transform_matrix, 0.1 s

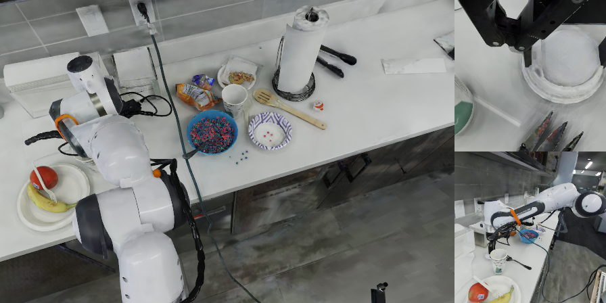R 698 279 25, 1 0 -100, 73 -69 0, 70. Camera 101 -113 1037, 45 0 -89, 1 -100 0
matrix: 0.689 0.725 0.011 0.698 0.725 -0.689 0.005 0.279 0.011 0.005 -1.000 0.025; gripper: 0.070

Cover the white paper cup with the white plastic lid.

matrix: 0.689 0.725 0.001 0.696 0.725 -0.689 0.002 0.278 0.002 -0.001 -1.000 0.095; gripper: 0.060
